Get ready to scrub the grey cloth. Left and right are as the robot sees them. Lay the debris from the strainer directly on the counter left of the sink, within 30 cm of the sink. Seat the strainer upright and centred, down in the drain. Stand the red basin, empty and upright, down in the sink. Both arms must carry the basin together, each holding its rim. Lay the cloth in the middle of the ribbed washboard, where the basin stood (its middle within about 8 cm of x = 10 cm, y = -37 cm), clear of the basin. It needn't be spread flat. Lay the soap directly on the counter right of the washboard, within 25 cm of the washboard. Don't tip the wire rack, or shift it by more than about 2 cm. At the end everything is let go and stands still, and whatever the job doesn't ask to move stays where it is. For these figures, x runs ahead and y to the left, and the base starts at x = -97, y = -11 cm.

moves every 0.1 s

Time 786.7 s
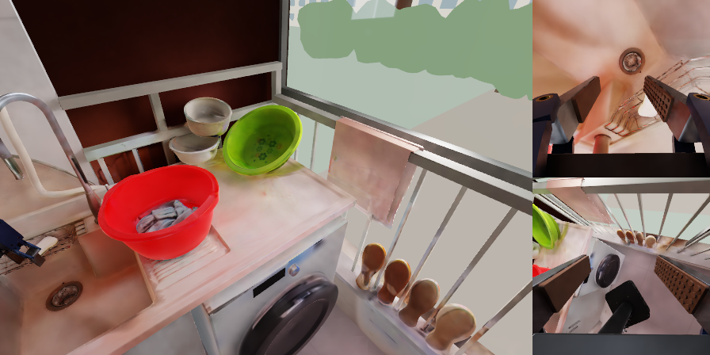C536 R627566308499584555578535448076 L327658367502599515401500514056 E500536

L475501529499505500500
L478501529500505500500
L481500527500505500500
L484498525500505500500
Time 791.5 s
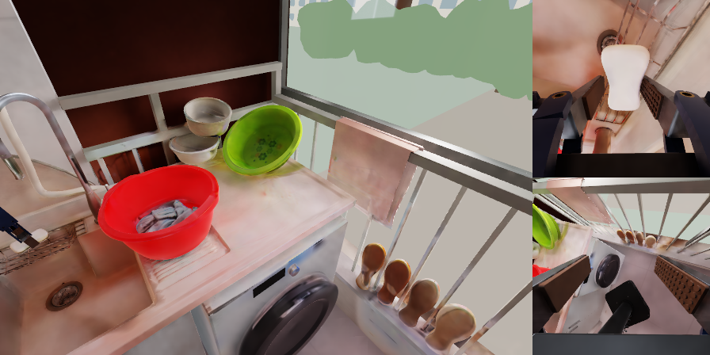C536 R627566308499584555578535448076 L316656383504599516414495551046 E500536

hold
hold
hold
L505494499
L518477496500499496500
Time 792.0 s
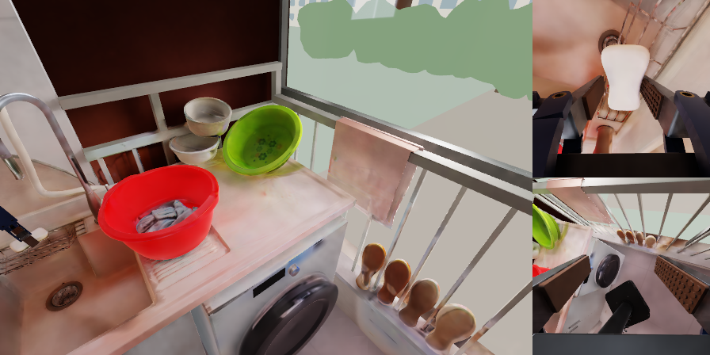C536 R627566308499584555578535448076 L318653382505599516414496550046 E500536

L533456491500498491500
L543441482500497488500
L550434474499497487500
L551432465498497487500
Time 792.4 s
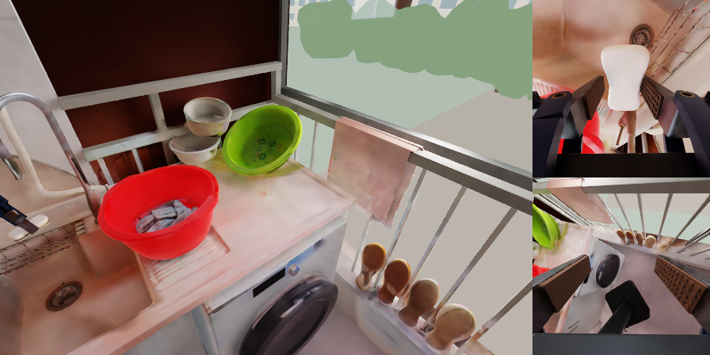C536 R627566308499584555578535448076 L335632374520597514412511547046 E500536

L550436459498498488500
L543447459498499490500
L532461466499500492500
L519477478499501495500
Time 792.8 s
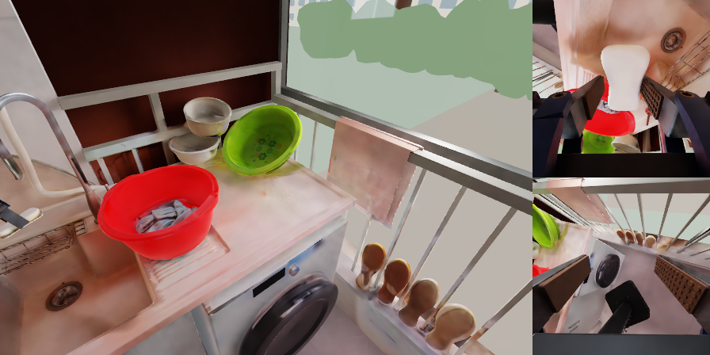C536 R627566308499584555578535448076 L354610357535593511415527544046 E500536

L506492492
hold
hold
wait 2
L505500503
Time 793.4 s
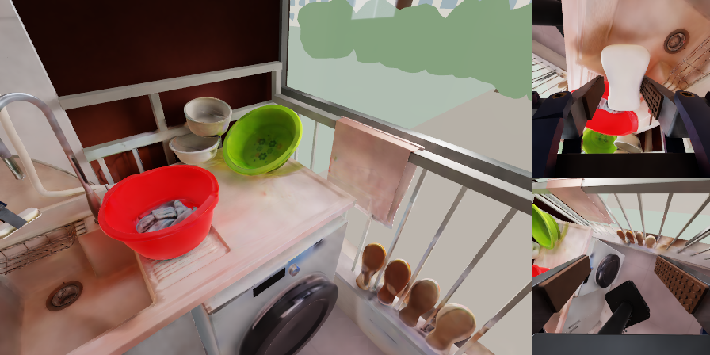C536 R627566308499584555578535448076 L356608355537592510415529545046 E500536

L518500510501504500500
L536500519502508499500
L555499527503512498500
L571497530503515499500
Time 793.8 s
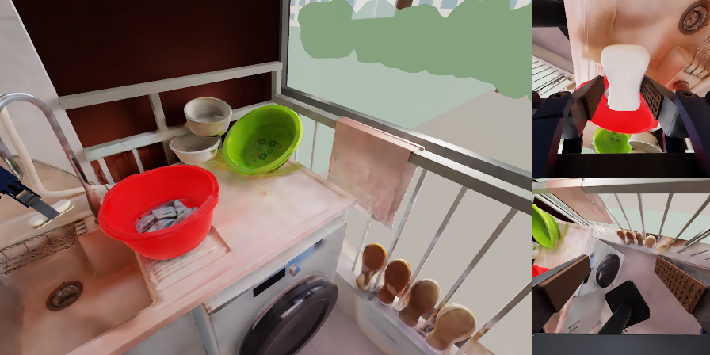C536 R627566308499584555578535448076 L375607363540591507423529557046 E500536

L584493529503517499500
L595490524504520499500
L602488517505521500500
L606486509506521500500
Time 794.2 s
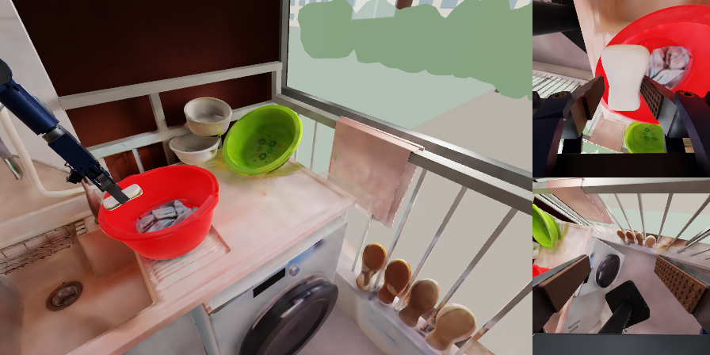C536 R627566308499584555578535448076 L417603372542591501443525578046 E500536

L605485499506521501500
L600486490506520502500
L591487484506518502500
L578490479505516502500
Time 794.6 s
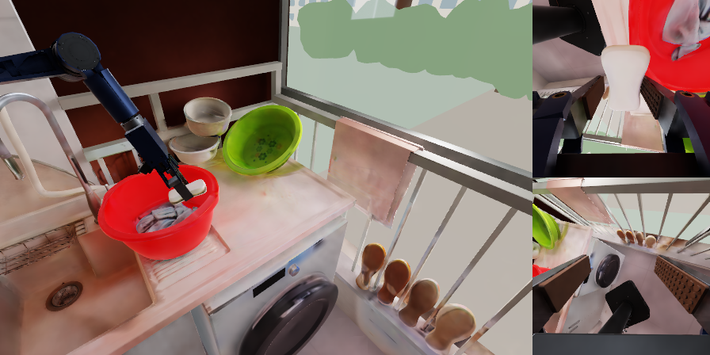C536 R627566308499584555578535448076 L457597368540592498467517593046 E500536

L562492479505514502500
L545495482504510502500
L526497488502505501500
L510499496
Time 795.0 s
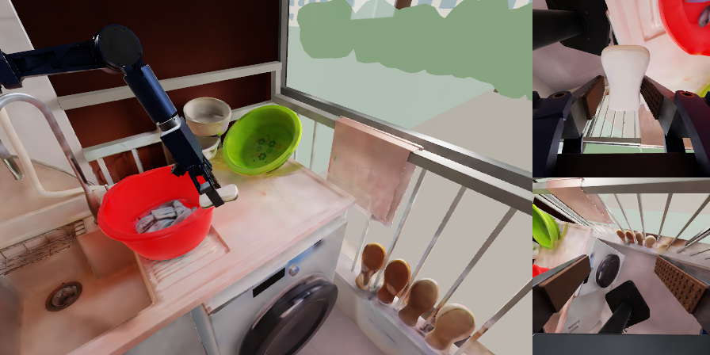C536 R627566308499584555578535448076 L474595361537593497478512597046 E500536

hold
hold
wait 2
L501504504
L505514515501499501500
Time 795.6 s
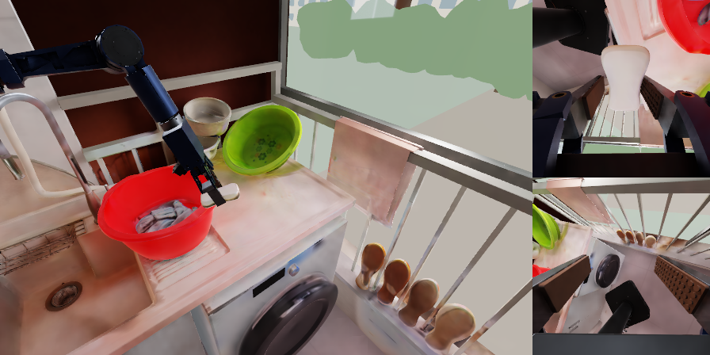C536 R627566308499584555578535448076 L475596364537593498477511597046 E500536

L511528527501497503500
L515542534502496504500
L517554537502496505500
L518563536502495507500
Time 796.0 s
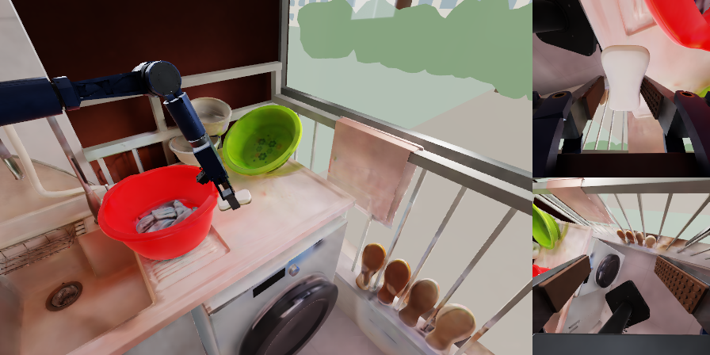C536 R627566308499584555578535448076 L481616380531595504470506595046 E500536

L518569531502495507500
L516570522502497506500
L513567515502497506500
L510557508501498506500
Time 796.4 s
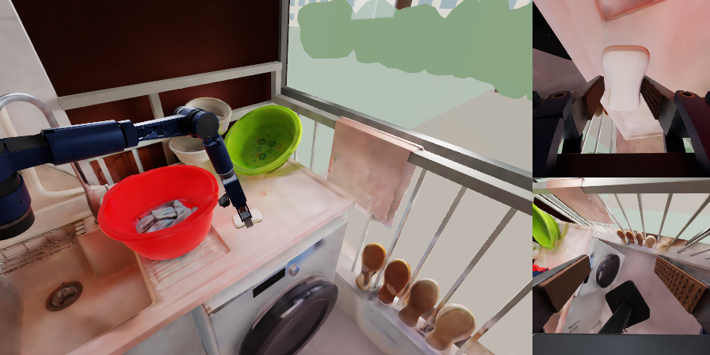C536 R627566308499584555578535448076 L486644390521597509464499593046 E500536

L507544503501499505500
L504526500
L502510498
hold
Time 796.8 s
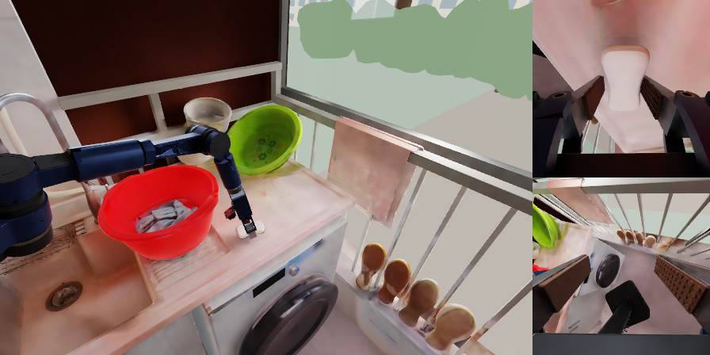C536 R627566308499584555578535448076 L488654390518598510464497593046 E500536

hold
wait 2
L500505501
L501511501
L501510500
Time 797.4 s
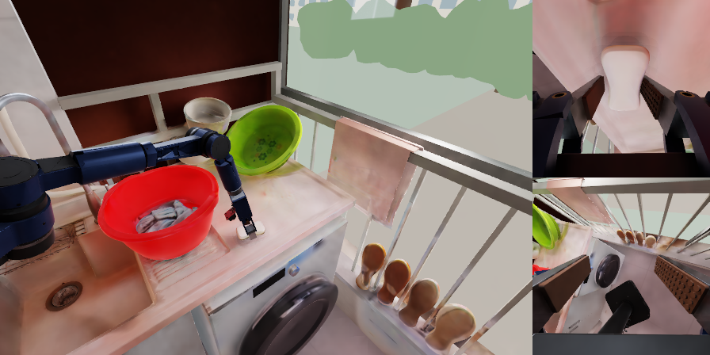C536 R627566308499584555578535448076 L488656391518598510463497593046 E500536

L500508499
L500507499
L500506500
L500503500500500500518
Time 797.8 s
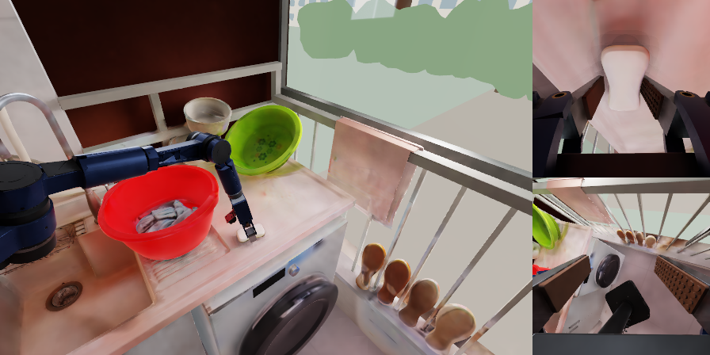C536 R627566308499584555578535448076 L488659391518598510463497593046 E500536

L500501499500500500518
L500500500500500500513
hold
hold
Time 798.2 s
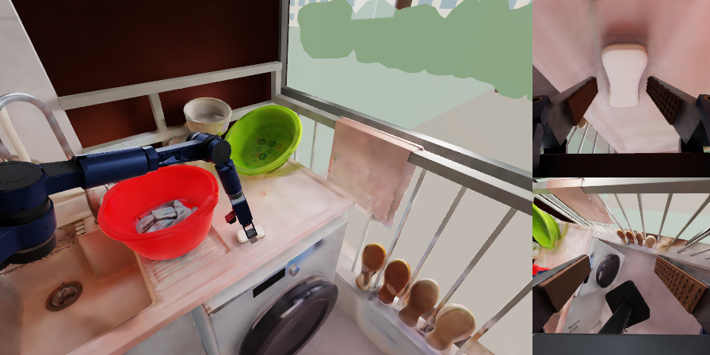C536 R627566308499584555578535448076 L488659391518598511463497593062 E500536

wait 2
L501494499
L501489498
L501487499
L501487499
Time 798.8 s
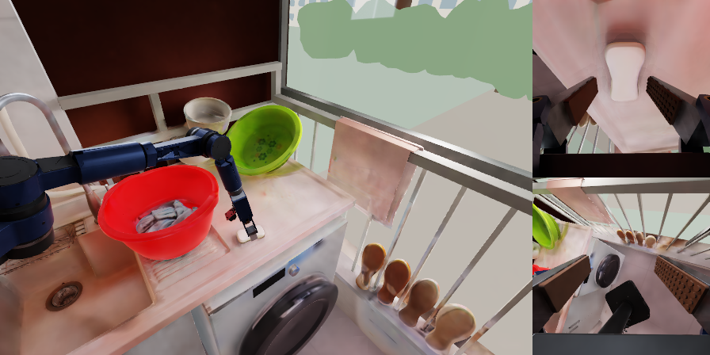C536 R627566308499584555578535448076 L488655391518598511463496593062 E500536

L502487498
L501487498
L501487499
L501487499
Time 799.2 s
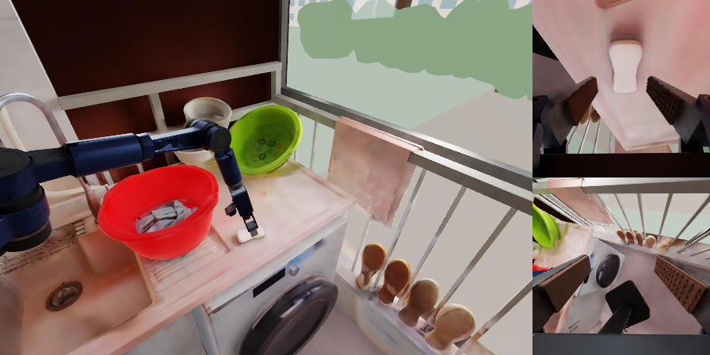C536 R627566308499584555578535448076 L489649390518598511464496593062 E500536

L501493500
hold
hold
hold
L505497499501503500500
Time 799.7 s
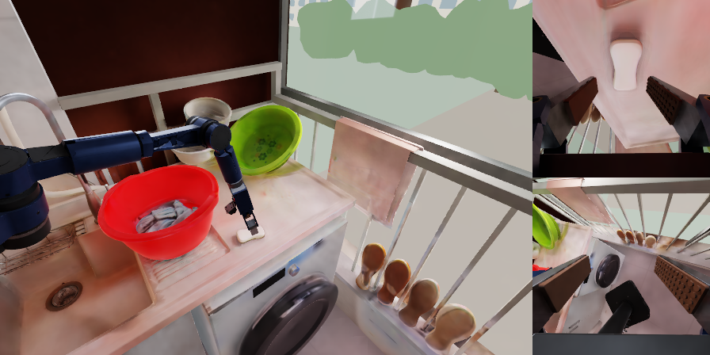C536 R627566308499584555578535448076 L489648390518598511464496593062 E500536

L518488497505511501500
L533476494510522502500
L546466490514530502500
L555459485517536503500
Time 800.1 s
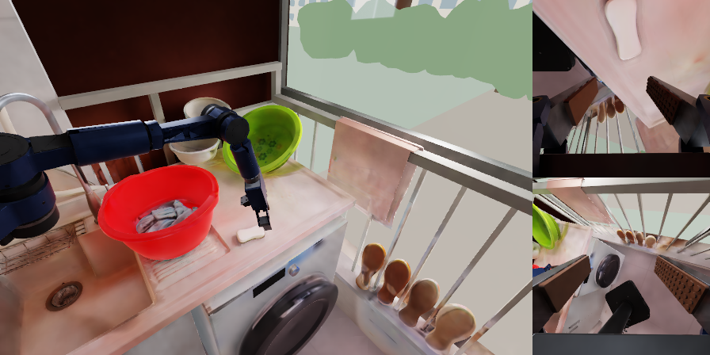C536 R627566308499584555578535448076 L502639387520596518493483598062 E500536

L559455479520540505500
L560455474522540507500
L556457471522539508500
L550461469520536507500
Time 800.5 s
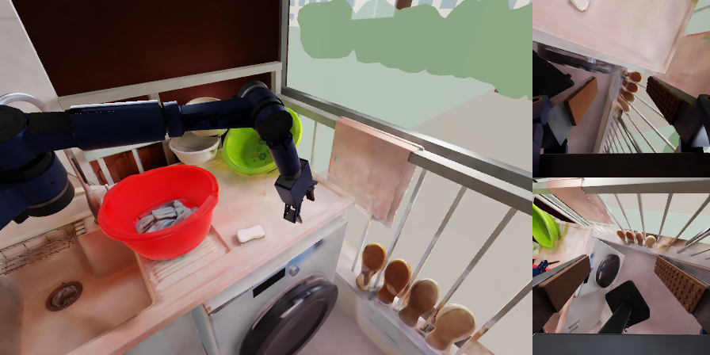C536 R627566308499584555578535448076 L530618375528589536558455568062 E500536

L542468471518531507500
L530477477514523506500
L517487485508513503500
L506495495503504501500
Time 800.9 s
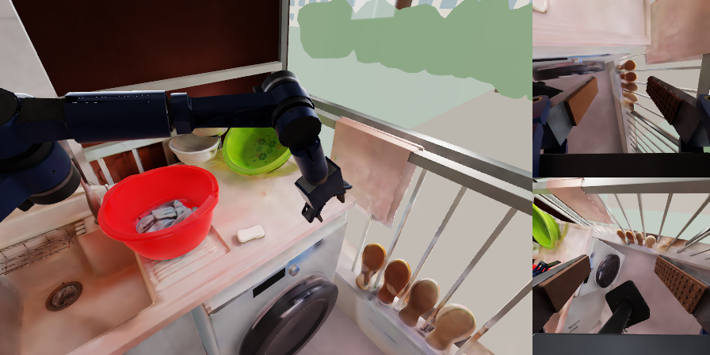C536 R627566308499584555578535448076 L541609366534584541577450540062 E500536

hold
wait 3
B500503506
B499505511
B499508516
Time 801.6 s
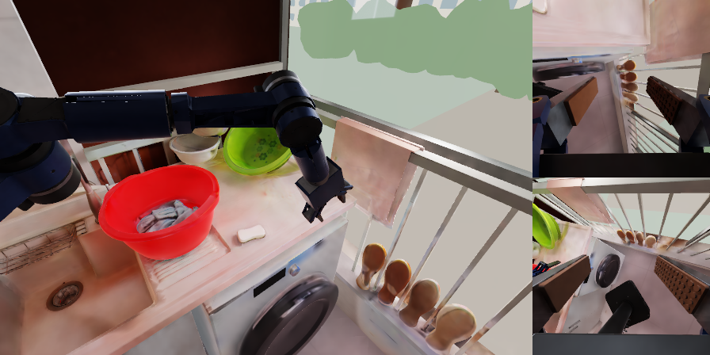C536 R627566308499584555578535449076 L540609366534584542577450539062 E500536

B499510518
B499510520
B499510521
B499510521
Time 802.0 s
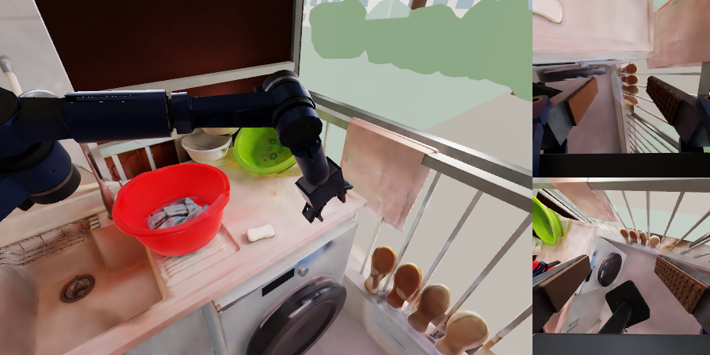C536 R626565310498584555579535450076 L539608367533584542577450540062 E500536

B499511521
B498511521
B498511521
B498511521
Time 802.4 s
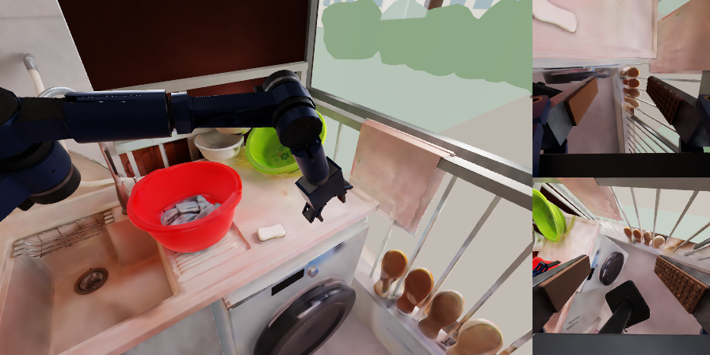C536 R625564308498584555579535449076 L538607366533584542577450540062 E500536

B499510521
B499510521
B499510520
B499511521
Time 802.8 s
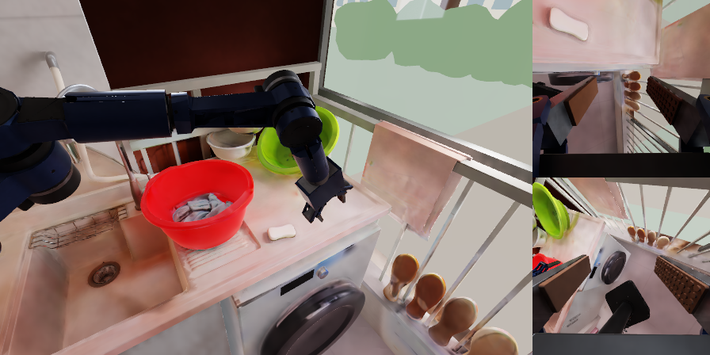C536 R626565310498584555579535449076 L540609368533584542577450540062 E500536

B499511521
B499511521
B499511521
B499511521
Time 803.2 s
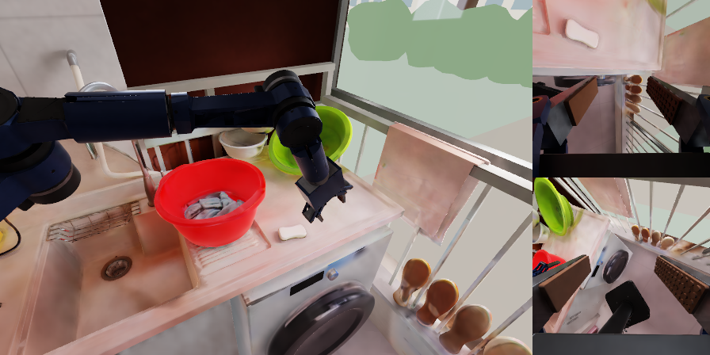C535 R626569307498584555579535449076 L540613364533584542577450540062 E500536

B499511521
B499510521
B499510521
B499510520
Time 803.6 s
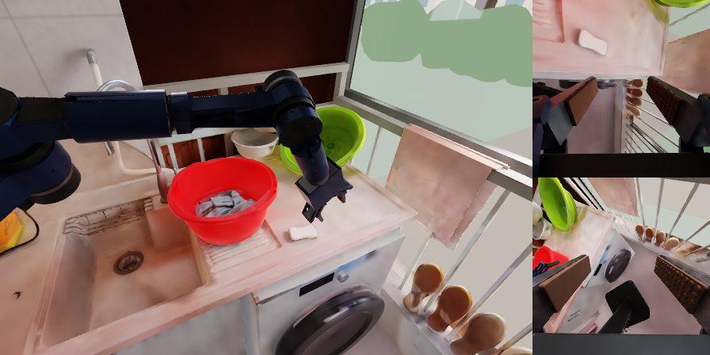C536 R625568311499584555578535449076 L539612369534584542577450539062 E500536

B499510520
B499511521
B499511521
B499511521
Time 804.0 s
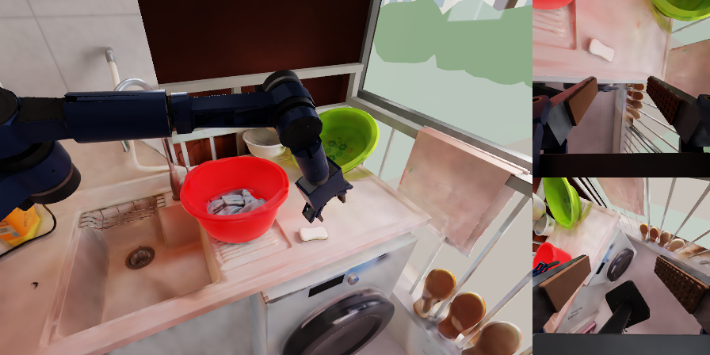C536 R626563311498584555579535449076 L539607368533584542577450540062 E500536

B499510521
B499510521
B499510521
B499511521
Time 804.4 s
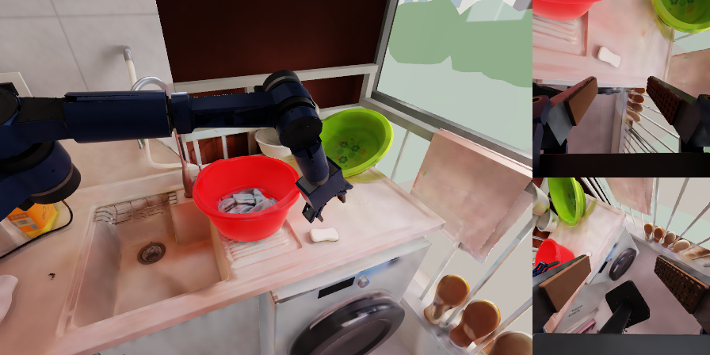C536 R625565312498584555579535450076 L538609369533584542576450540062 E500536

B499511521
B499511520
B499510520
B499510520
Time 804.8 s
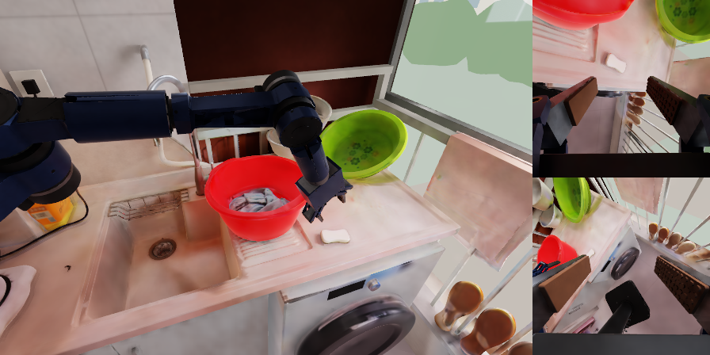C536 R630564308499584555578535448076 L544608367534584542577450539062 E500536

B499510521
B499511521
B499511521
B499511521
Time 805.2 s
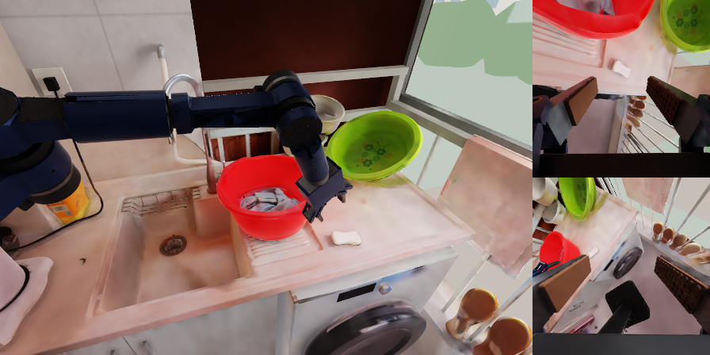C536 R627563311498584555579535450076 L540606367533584542576450540062 E500536

B499510521
B499510521
B499510521
B499511521
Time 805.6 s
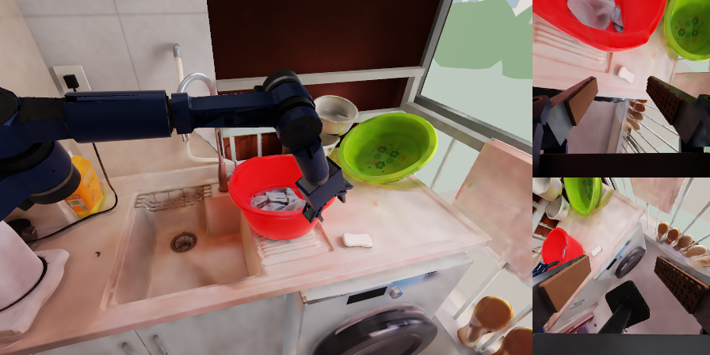C535 R626565309499584555578535449076 L539609367534584542577450539062 E500536

B499511521
B499511521
B499510521
B500510521
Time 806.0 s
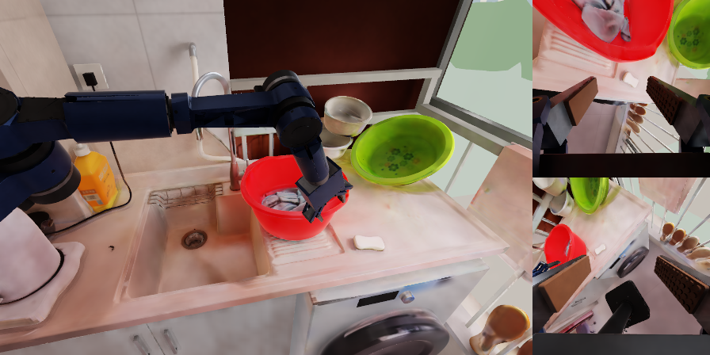C535 R625564312497584555579535450076 L538607368533584543576450541062 E500536

B500510521
B500510520
B499511520
B500508521
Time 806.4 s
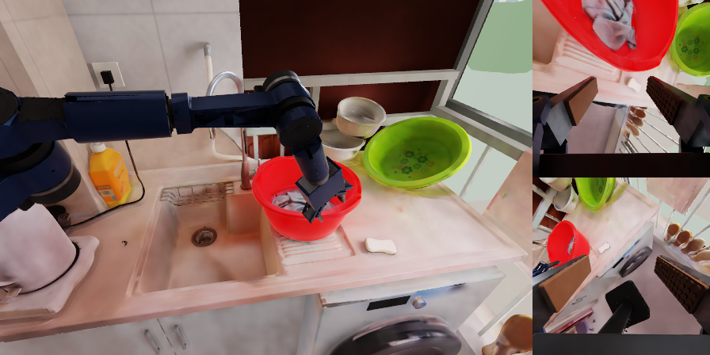C535 R627566307499584555578535449076 L540610365534584542577450539062 E500536

B501505521
B502503521
B502502521
B503501521
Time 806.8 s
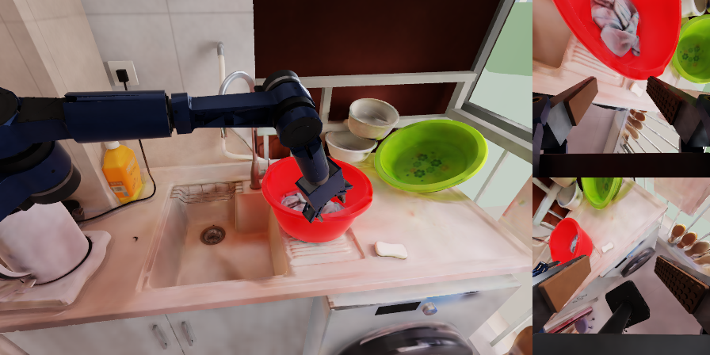C535 R628564307498584555579535449076 L541608364533584542577450540062 E500536

B503501521
B503501521
B503501521
B503501521
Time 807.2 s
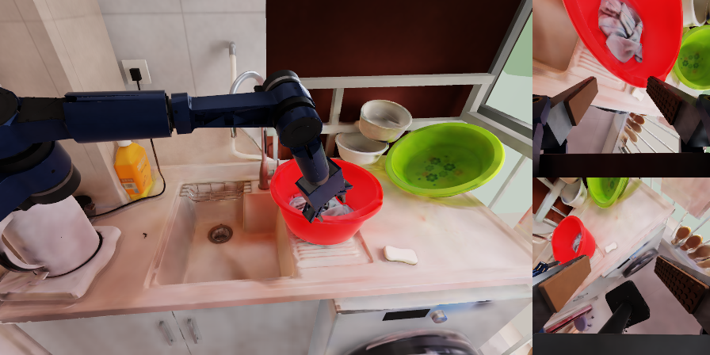C535 R628564307498584555579535449076 L541608364534584542577450540062 E500536

B503501521
B503501521
B502500521
B502500520
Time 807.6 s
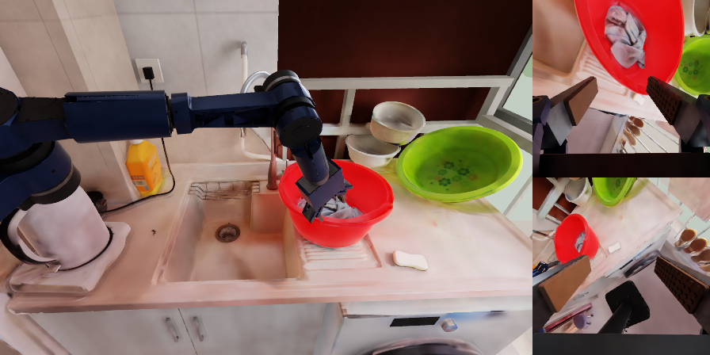C535 R628564307498584555579535449076 L541608364533584542577450540062 E500536

B503500521
B503500521
B503500521
B503500521
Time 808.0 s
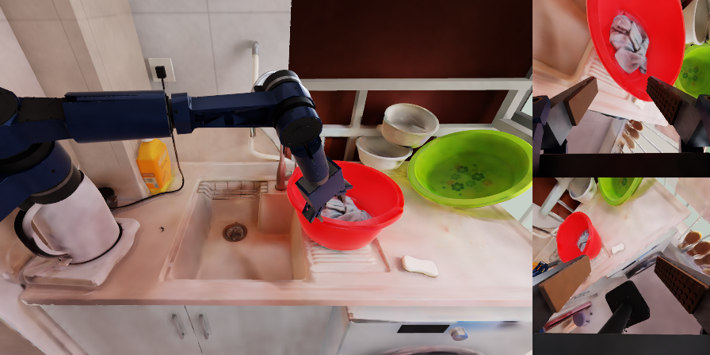C535 R628564307498584555579535449076 L541608364533584542577450540062 E500536

B503500521
B503500521
B503500521
B503500521
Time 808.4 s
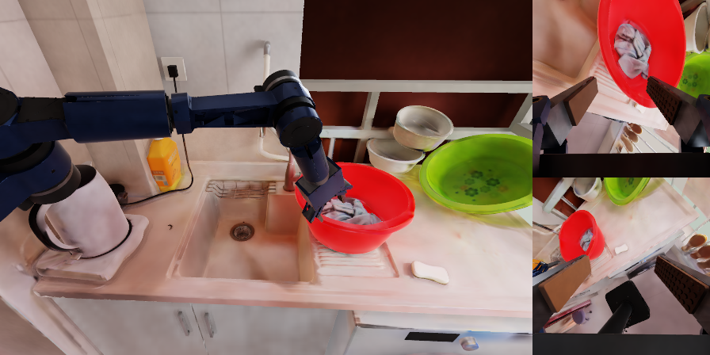C535 R628564307498584555579535449076 L541608364534584542577450540062 E500536

B503501520
B503501521
B503501521
B502500521
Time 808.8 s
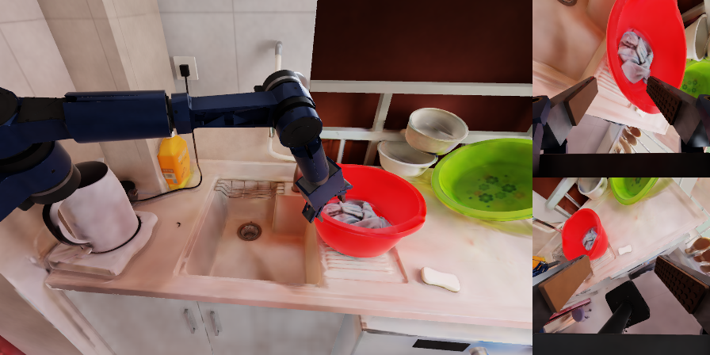C536 R622567309499584555579535449076 L536611367534584542577450540062 E500536

B502500521
B503500521
B503500520
B503501521
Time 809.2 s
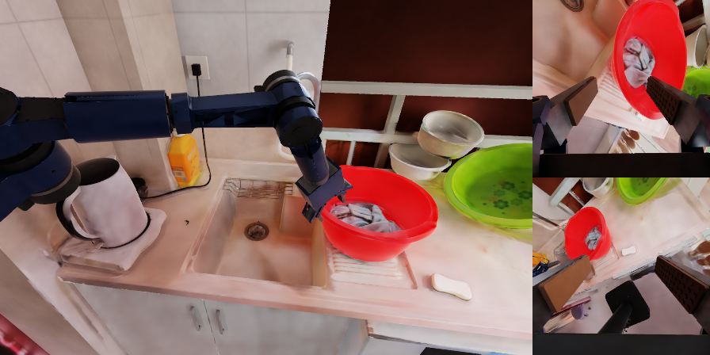C536 R622567310498584555579535449076 L535611367533584542577450540062 E500536

B503501521
B503501521
B502500515
B502500509
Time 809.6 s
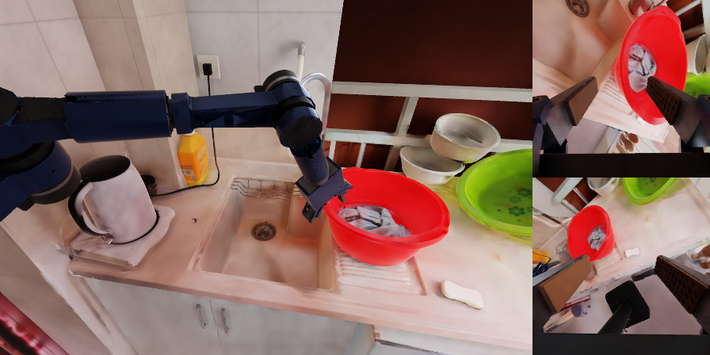C536 R622567309498584555579535449076 L535611367534584542577450540062 E500536

hold
hold
hold
hold
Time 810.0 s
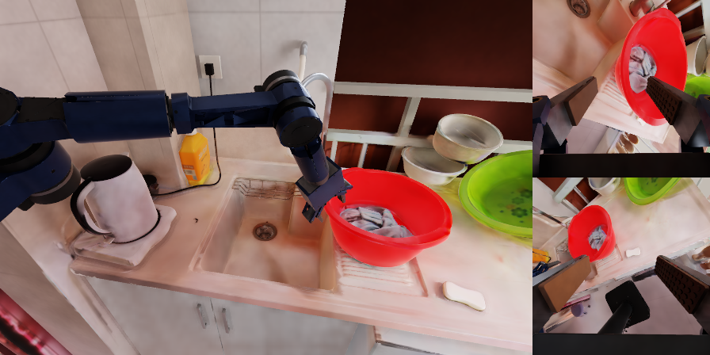C536 R622567309499584555579535449076 L536611367534584542577450540062 E500536

hold
R499500500
R497499501498501503500
R494497503496503506500
R491495504495504508500
R488494506493506510500
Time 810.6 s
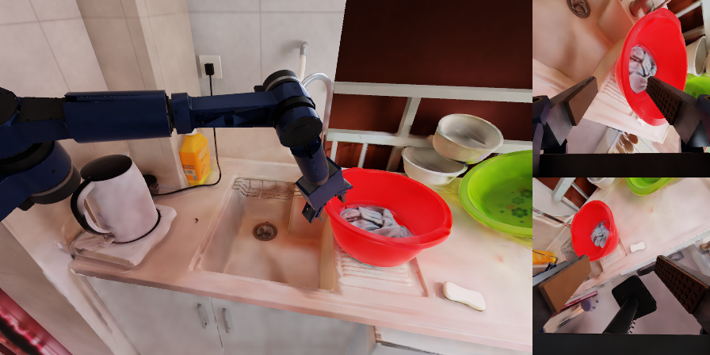C536 R618565311492586550572540443076 L536611367534584542577450540062 E500536

R486493509491508512500
R485492513490509514500
R482491518489512515500
R481491524487514516500
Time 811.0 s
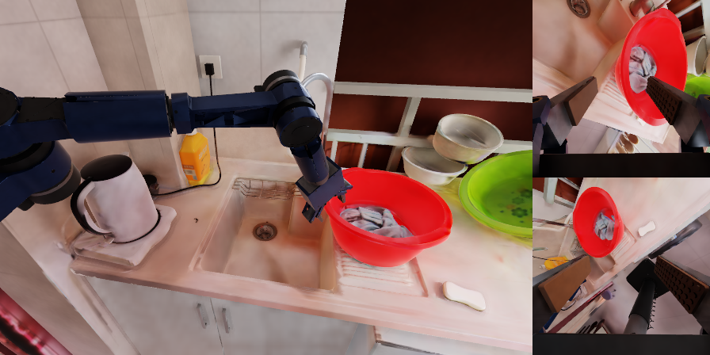C536 R610561318478589539550545426076 L536611367534584542577450540062 E500536

R481493532486516517500
R482496539486519517500
R484500546486521517500
R486505554485523516500
